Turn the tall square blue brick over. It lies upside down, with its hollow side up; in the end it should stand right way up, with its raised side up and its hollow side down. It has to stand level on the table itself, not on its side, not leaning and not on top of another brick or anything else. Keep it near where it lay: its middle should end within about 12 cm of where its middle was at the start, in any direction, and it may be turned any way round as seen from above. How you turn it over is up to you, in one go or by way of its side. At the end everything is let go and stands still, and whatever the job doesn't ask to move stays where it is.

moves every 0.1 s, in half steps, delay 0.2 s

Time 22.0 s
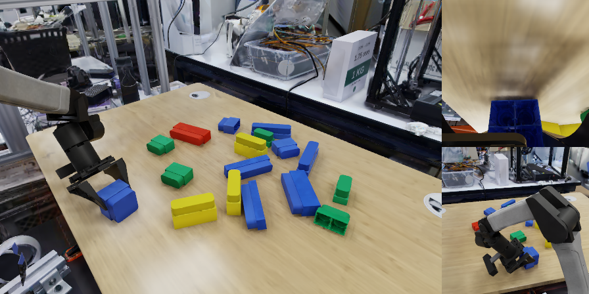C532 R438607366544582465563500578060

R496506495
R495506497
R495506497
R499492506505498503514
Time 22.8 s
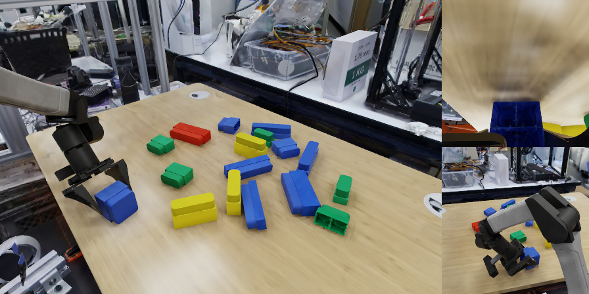C532 R437608365543583464563501578075

R512454524520496497500
R512450524523496503500
R512446524527496509500
R513440523535496516500
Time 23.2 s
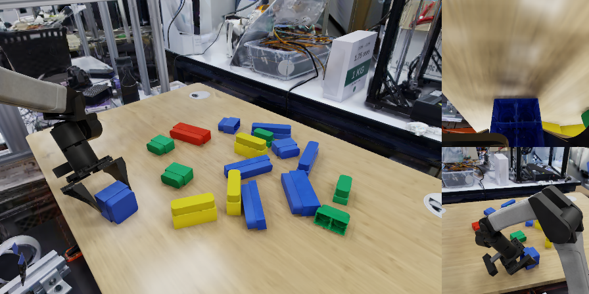C532 R436606365542584467563500578074

R515434524539496520500
R512432520542494524500
R510434519541492526500
R509436521541492526500
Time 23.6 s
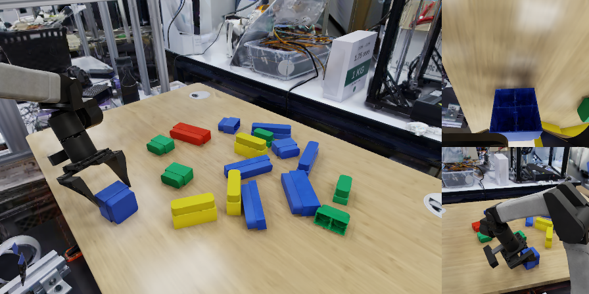C532 R437601365530593478564497577074

R508438520542490524500
R507436522544490523500
R508432520545490521500
R507438517540490519500
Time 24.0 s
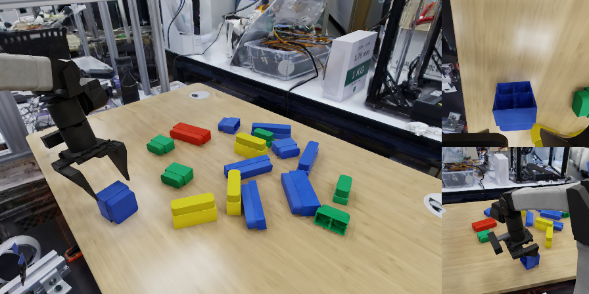C532 R437596365517598492564495576074

R509442518536490514500
R508452520528508508500
R510456519523524503500
R511460517521564502500
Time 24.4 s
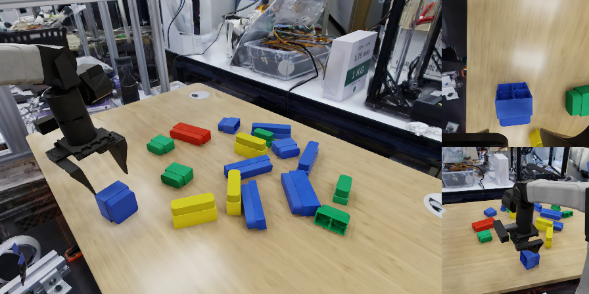C532 R437592365504600507565492576074

R514462512518598505500
R515468510518628509500
R512476506515646515500
R510480503514658516500
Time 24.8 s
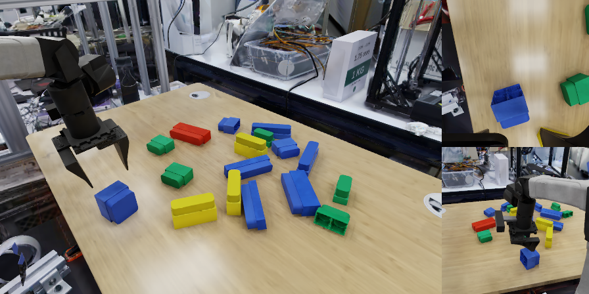C532 R437589367502599513584491553074

R508478506513662518500
R507476508513664518500
R508476511513666518500
R508478511513666518500
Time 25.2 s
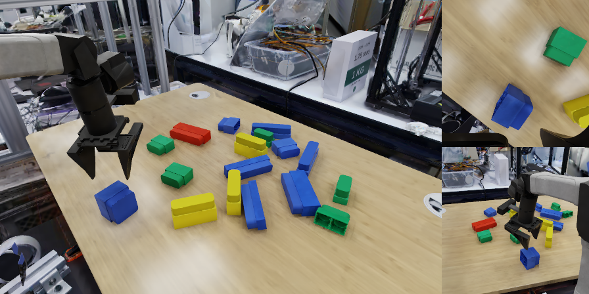C532 R438589367503599514598500480074

R509478514513666518500
R510478512511666517500
R507480508510664519500
R504480505511662517500
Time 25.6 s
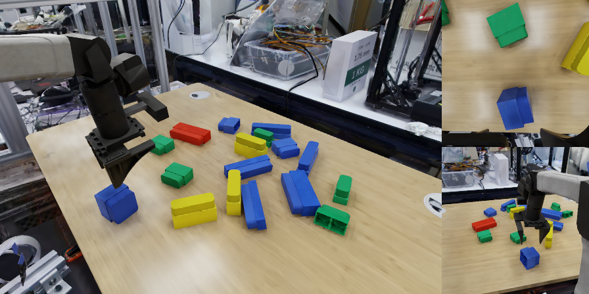C532 R438589367504599514552510415074

R507476504512660515500
R511474506512638511500
R515476506511618508500
R510490498508576506500
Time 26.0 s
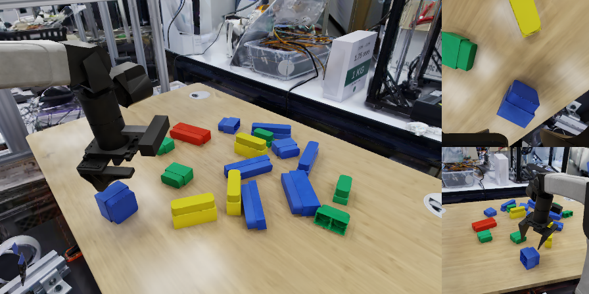C532 R437589367503599511476512404074

R506500489509544505500
R505508491510520507500
R507508495513508509500
R508504502514502507500
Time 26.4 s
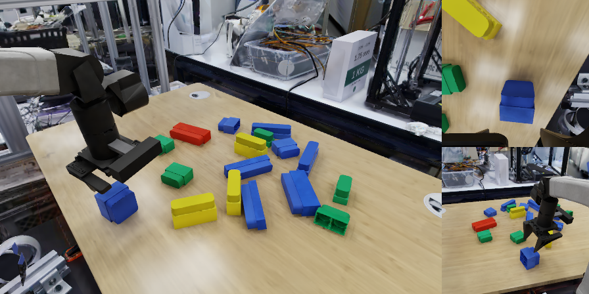C532 R436591366500599512442510419074

R504498500512500504500
R503500499508496502500
R505504498508496502500
R507506499507496504500
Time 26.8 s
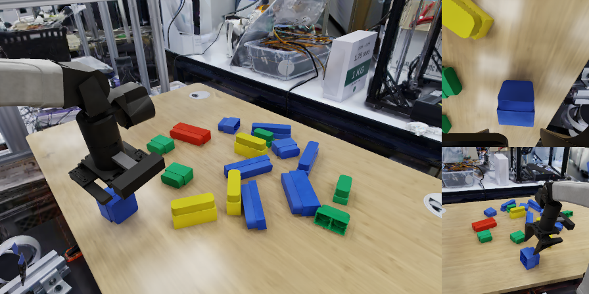C532 R436594366494598518438511422074

R508506497505496503500
R508506497
R508508497503498499500
R509506496
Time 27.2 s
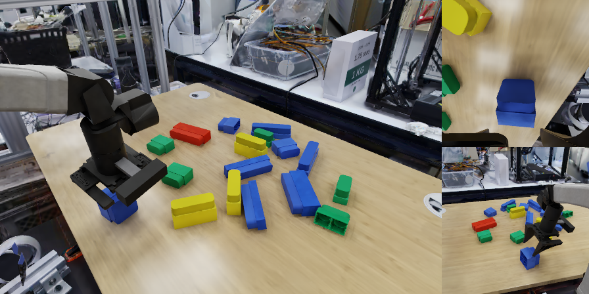C532 R436595367490597522438511422074

R512502495
R512500495
R513498496
R513498496
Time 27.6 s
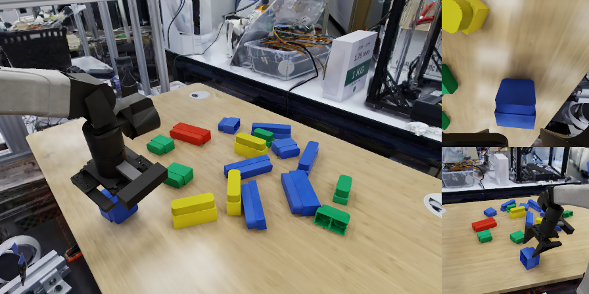C532 R435596367488596523438511422074

R514500494
R513498496
R511498497
R508498497
R507498499
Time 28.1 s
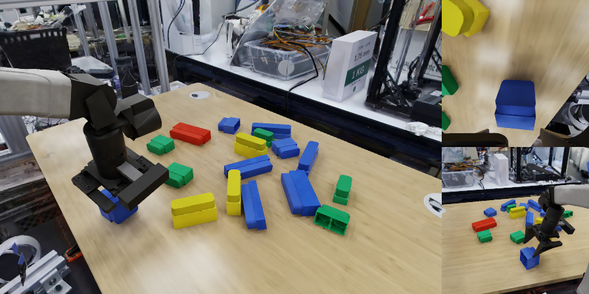C532 R436596367489597523439512422074

R506496501
R505496503
R504496502
R503494504
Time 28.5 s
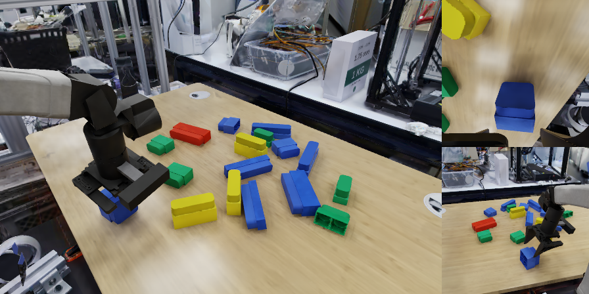C532 R436597366490597522439512422074

R503496504
R503494504
R503496504
R501496503
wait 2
R499514502495500504500
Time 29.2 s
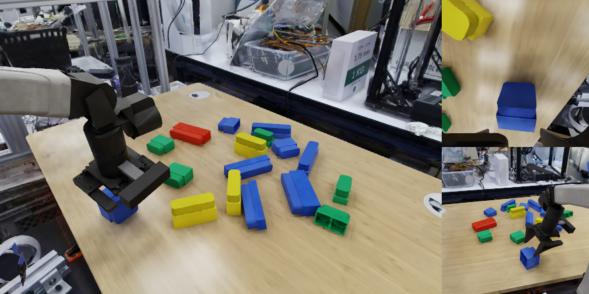C532 R437596366490597523439512422074

R501528503493500510500
R499548502487500516500
R498558499485500517500
R498554499487500516500
R498546499489500512500
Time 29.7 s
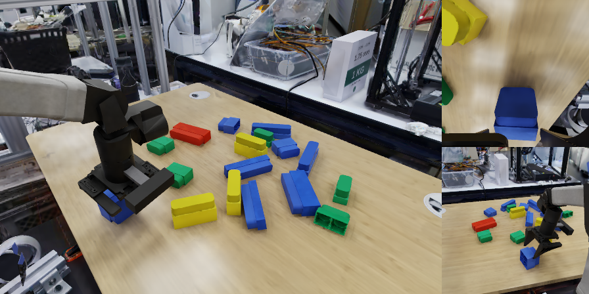C532 R437601367485597518439505421074

R498528499494500508500
R498514499
R498504499
hold
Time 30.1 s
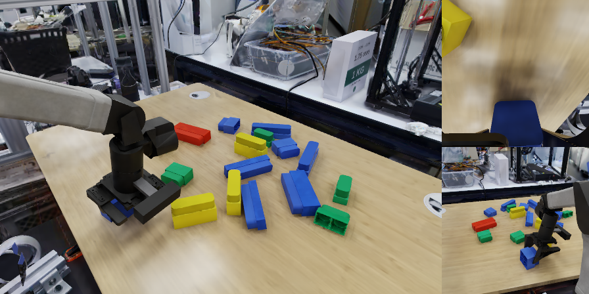C532 R437608367479597512439497421074

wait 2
R498502499499500502471
R498502499499500502471
R498502499499500502484
R498502499499500502486
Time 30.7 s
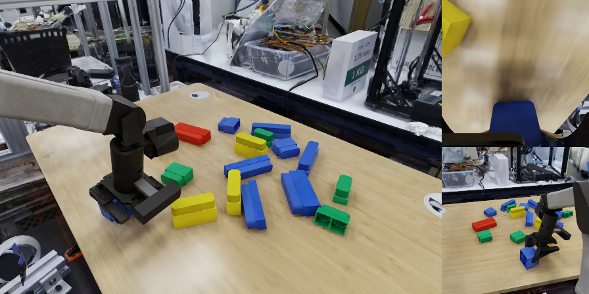C532 R437608367479597512439497421061

R498502499499500502486
R498502499499500502486
R504472505502496492490
R511442510507494483490
R520434517500488475490
R524436519493482469490
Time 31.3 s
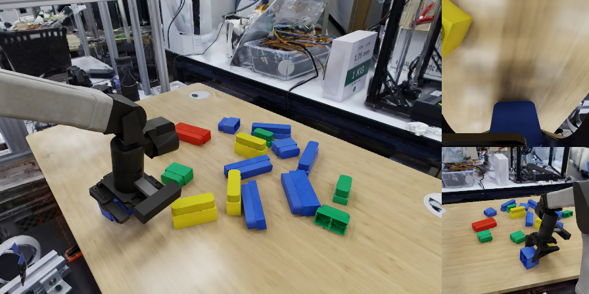C532 R438607367479597512439497421061

R527444526487474464490
R534456527483472464490
R543464529479470462490
R550464530478470459490
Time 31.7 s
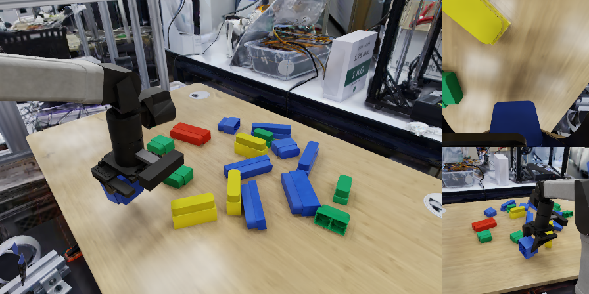C532 R442597371491599508446502416060

R555460533479470458490
R557458534480470456490
R558466535481470454490
R558474535483470455490
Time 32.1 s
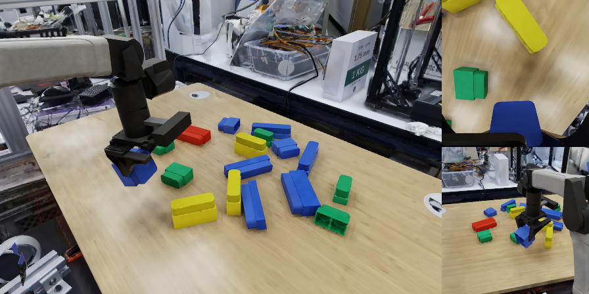C532 R449590378509600499460503409060

R558484532483470455490
R556492531483470455490
R555500533485470456490
R553506532484470458490
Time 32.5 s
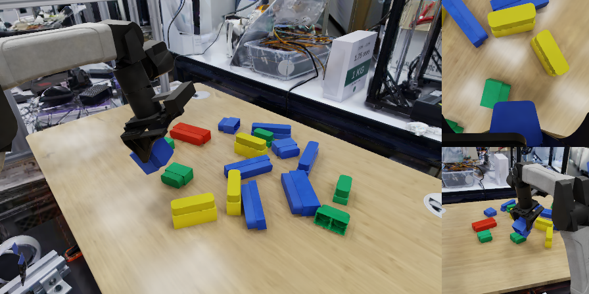C532 R458587386531595496475504403060

R551506529484470458490
R550506526481470459490
R545496521484470458490
R541494517484470458490
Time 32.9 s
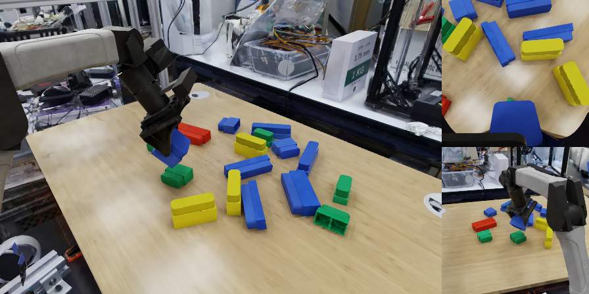C532 R468588394552585500490506401060

R538492513486470457490
R536482514490470454490
R534482513492470455490
R533484515494470456490
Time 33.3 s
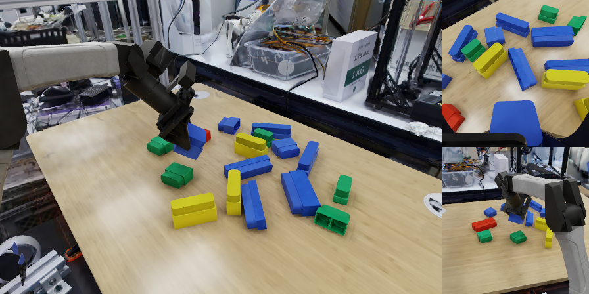C532 R478590402570570509506507400060

R531504514491470461490
R528528512486470466490
R516526499483478476490
R512540502484476478490
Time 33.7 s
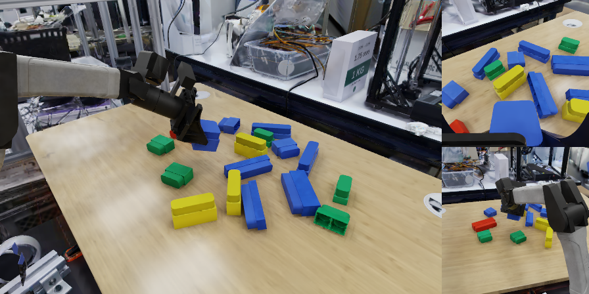C532 R486591410583550524522509403060

R516556508488476476490
R509560500486480484490
R502580492480480490490
R501576494486480488490
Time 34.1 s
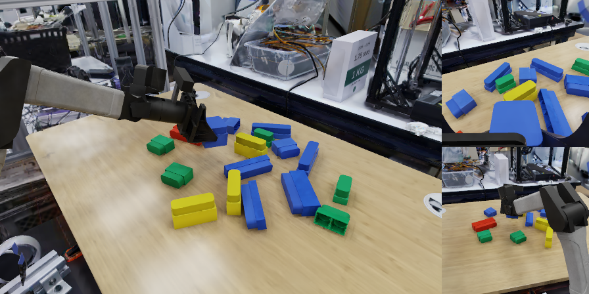C532 R491592415588534535534507406060

R498556495489484490490
R492560489487488495490
R490556493490490497490
R490554493495490497490
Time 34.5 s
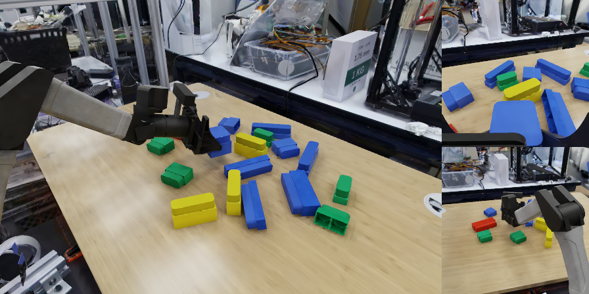C532 R493600415587527540541502409060

R489548490493492501490
R489546487490494502490
R492540489492496503490
R491538491495496502490
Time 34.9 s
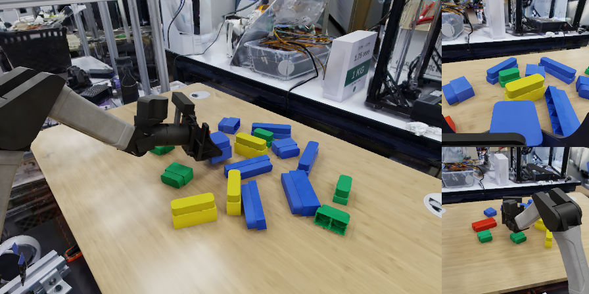C532 R492604416587525543545501411060

R492542489495498502490
R490544488494498503490
R490540488494498503490
R490532488494498503490
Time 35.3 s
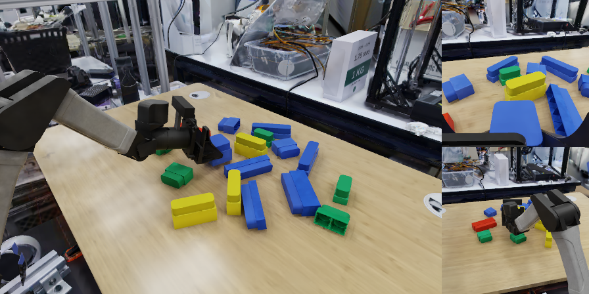C532 R493606416586524544545500411060

R492524489494498503490
R492522489494498503490
R492522489495498502490
R492522489495498502490
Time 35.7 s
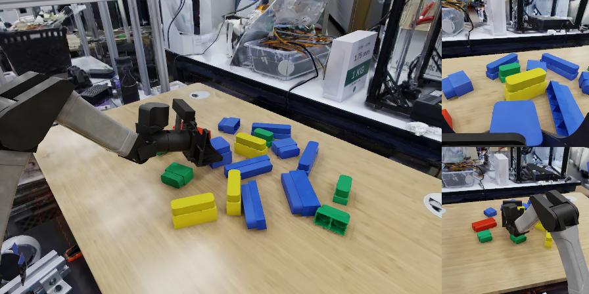C532 R493608416586525544545500411060

R492522489494498503490
R492520489494498503490
R494520490494498503490
R500500500498500499514
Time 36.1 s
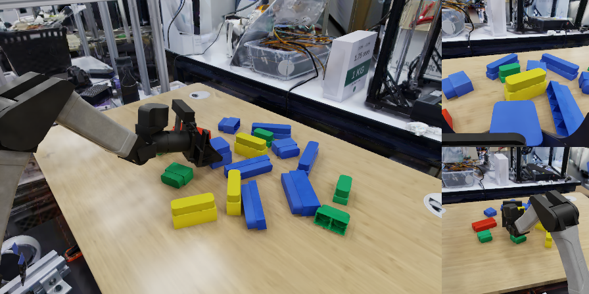C532 R492608416586524544546500411060

R508480511502502492514
R510454516507502490511
R513424523515502488500
R511408522520502488500
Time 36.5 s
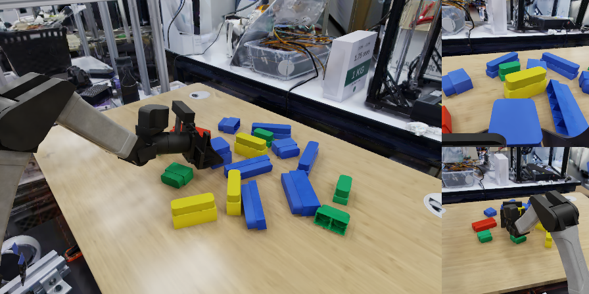C532 R492609415586525545546499411075

R511394522523502487500
R511382522524502485500
R509368521526502484500
R510348519530502482500
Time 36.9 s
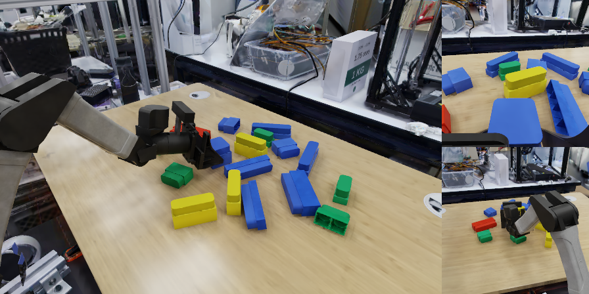C532 R492609415586524545546498411074

R509358518527502483500
R507356517527502483500
R495366506526502484500
R481368497528502485500
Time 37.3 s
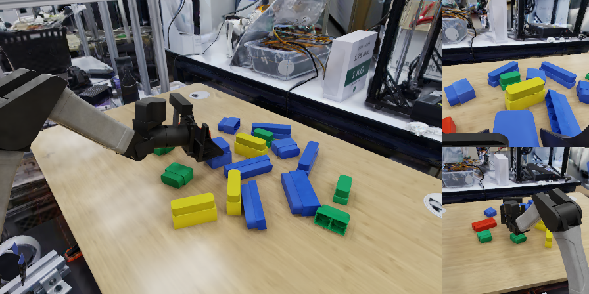C532 R493602416587520546547500412074

R477380492525502486500
R477402492522504489500
R477426497517502493500
R477436497516502495500
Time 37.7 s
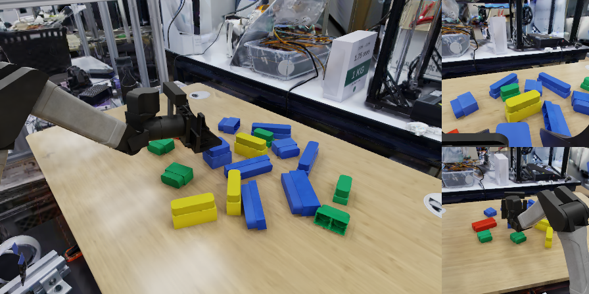C532 R491592414588514546546504411074

R479432498517502493500
R479426498520502492500
R483424502520502492500
R487426507520502492500
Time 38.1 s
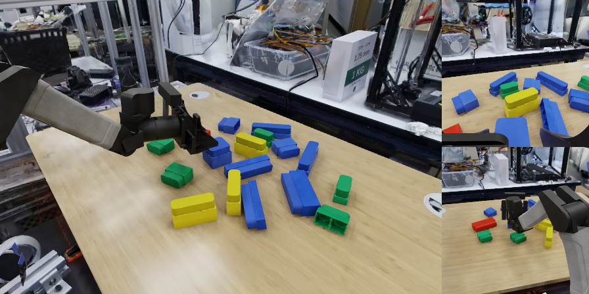C532 R489593412587515546546503411074

R492428507520502492500
R492430507520502492500
R491432509519502494500
R491430509517502493500
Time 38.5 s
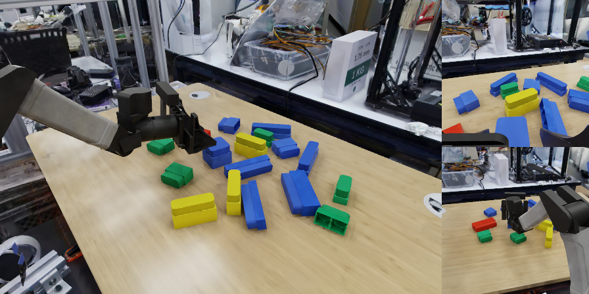C532 R488592411587514546546503411074

R494438508517502493500
R499456506512502495500
R503480504505502498500
R503494504
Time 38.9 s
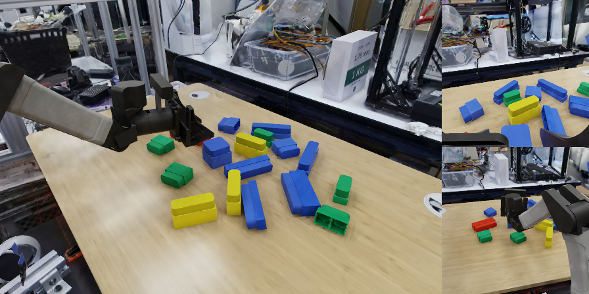C532 R487585412588509547546507412074

R502494505
R502494505
R502494505
R502496505
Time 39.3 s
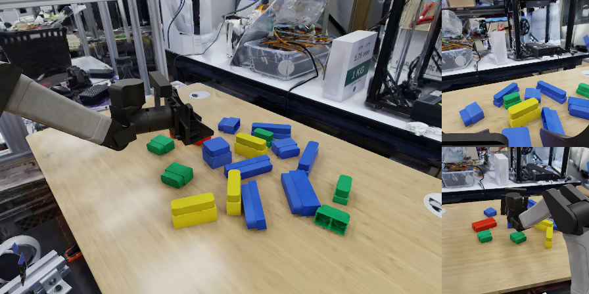C532 R487584412589508546545508411074

hold
R499504502
R500506500
R500506500
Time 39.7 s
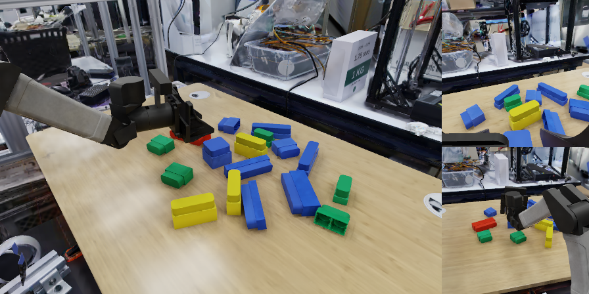C532 R487582413589507546545509411074

R500506500
R500506500
R500506500
R500506500
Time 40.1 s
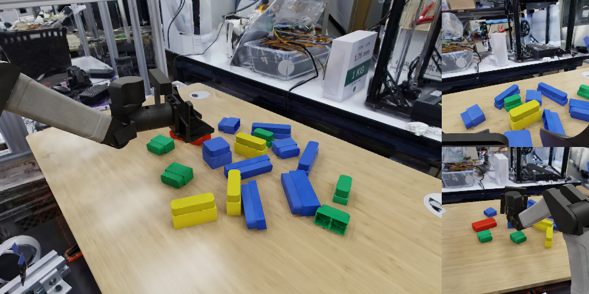C532 R487582413588507546545509411074

R500506500
R500504500
R500504500
R500504500
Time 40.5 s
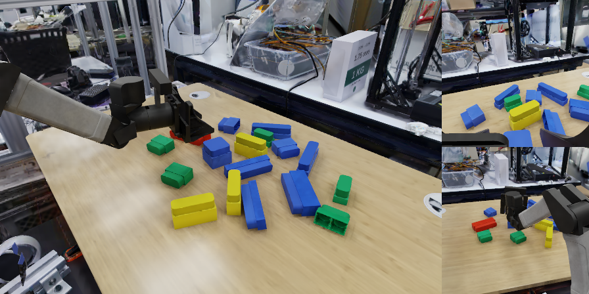C532 R487582413588507546545509411074

R500504500
R500504500
R500504500
R500504500
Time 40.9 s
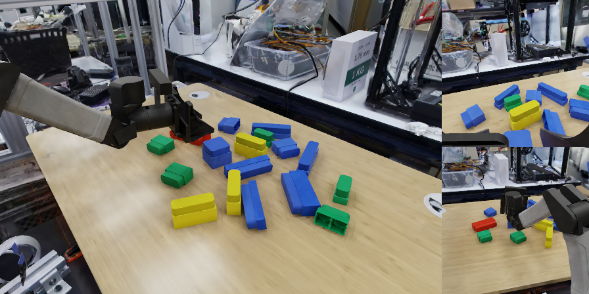C532 R487582413588507546545509411074

hold
hold
hold
hold
R500504500
done
